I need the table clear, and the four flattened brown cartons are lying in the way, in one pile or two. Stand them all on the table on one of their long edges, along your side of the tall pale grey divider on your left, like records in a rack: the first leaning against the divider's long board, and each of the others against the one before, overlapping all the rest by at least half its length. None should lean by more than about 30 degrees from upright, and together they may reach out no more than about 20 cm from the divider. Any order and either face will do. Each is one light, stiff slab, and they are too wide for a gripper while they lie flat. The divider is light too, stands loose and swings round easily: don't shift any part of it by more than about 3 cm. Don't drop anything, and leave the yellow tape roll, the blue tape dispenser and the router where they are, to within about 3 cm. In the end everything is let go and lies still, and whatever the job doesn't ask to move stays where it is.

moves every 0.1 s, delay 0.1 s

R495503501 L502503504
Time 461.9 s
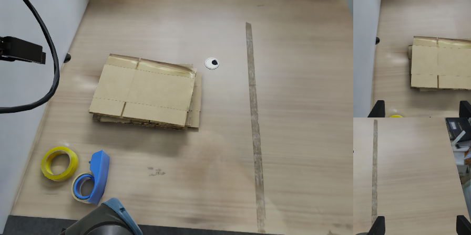C565 R606589299507588548599501484088 L424588327506588548599501487087

R490507502 L504507507498500500500
R479514505499500500500 L508515515496500500500
R472519507498500500500 L510520520494500501500
R459527509497499500500 L515528530492500501500
R452532510496499500500 L518534535490500501500
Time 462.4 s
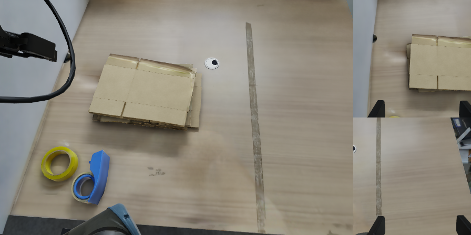C565 R598594301507588546599500484088 L427593332505590543599501487087

R445536512496499501486 L520538540489499501500
R443537513496499501486 L520538541489499501500
R442538513497499501472 L521539541489500501500
R442538513497499500485 L521539541489500501500
R443538513496500500471 L521539541489500501500
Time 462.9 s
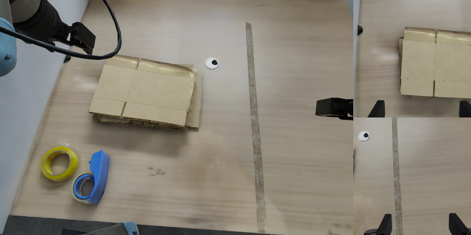C565 R573611306505591541599501486066 L436611350503596527599500488087

R442539513496499500485 L521540542489499501500
R443539513496499500472 L521540542489500501500
R442539513496499500485 L521540541489500501500
R443538513496500500472 L521539541489500501500
R442538512496499501485 L522539541489499501500
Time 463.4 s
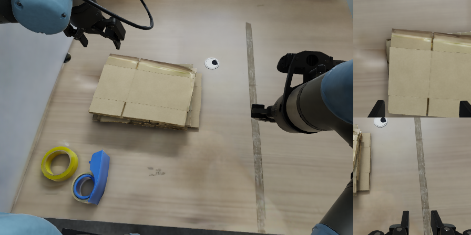C565 R550626312505593536599500487031 L444627366502599512599500488087

R442537513497499501471 L522540542489499502500
R441538513496499501482 L521540542489500502500
R441538513496499500486 L521540541489500501500
R442538513496499500500 L521540541489500501500
R443536513497499500500 L521539540489499501500
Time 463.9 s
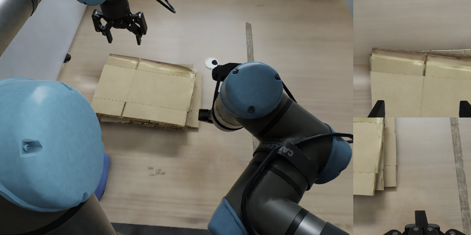C565 R524644317504595530599500488000 L454645385499600494599500489087

R444535513497500501500 L521538539490500501500
R452530510497499501500 L517532533491500501500
R460526509 L515528528492500501500
R473517506498499500500 L510519519495500501500
R480512505 L508514513496500500500
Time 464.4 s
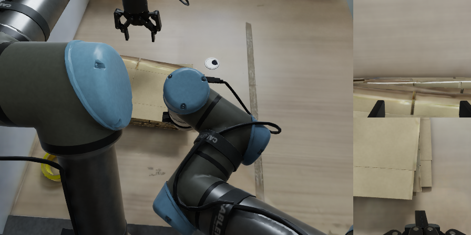C565 R500660323503597525599500490000 L463661402497598478599500489087

R490505502 L504507506
R495503501 L503503503
hold
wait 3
R499503500 L500505499
R499506499 L500509498
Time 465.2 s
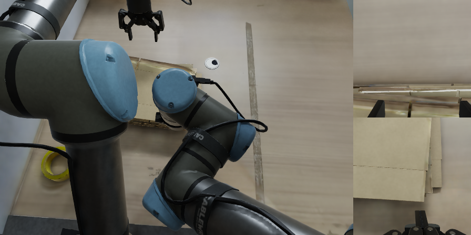C565 R496662324503597524599500490000 L464664405497597475599500489087

R499515499 L499519496
R499522498 L499524495501499500500
R500529499 L498531494
R500531499 L499532495
R500534501 L498532497
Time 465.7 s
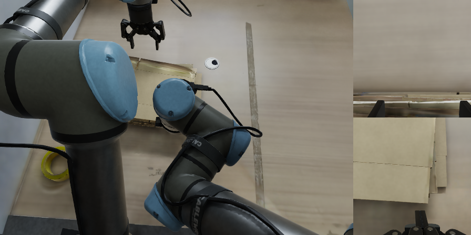C565 R495669324503597524599500490000 L464672403498597476599500490087

R500534501 L499534498
R500533501 L499534498
R500532501 L499532499
R500524501 L499525499
R501518501 L499518499
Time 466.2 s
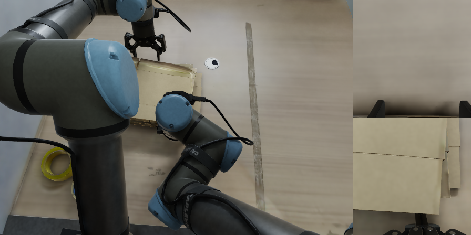C565 R495684324503597524599500490000 L464687402498597476600500490087

R502508501 L499509499
R502505500 L499504499
L499501499
L499501499
L499501500
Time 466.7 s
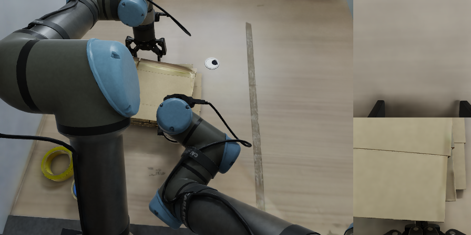C565 R495688324503597524599500490000 L464691402498597476600500490087

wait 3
R500500500499499500500 L499501500
R500501501 L499502499
R501502503498500501500 L499503498
R501503504497500501500 L499504496501500500500
R503502509497498501500 L497503493502498500500
R505502512498496500500 L495501491503496500500
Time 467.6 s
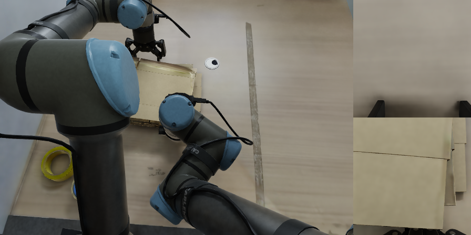C565 R495689325502598521600500490000 L463693401498597477600500490087

R513501519500490500500 L487498490502489500500
R518500523500484500500 L481498491501484500500
R525499530500477500500 L473498490501477500500
R527500533500474500500 L471498489501474500500
R525499538500472500500 L470498485500472500500
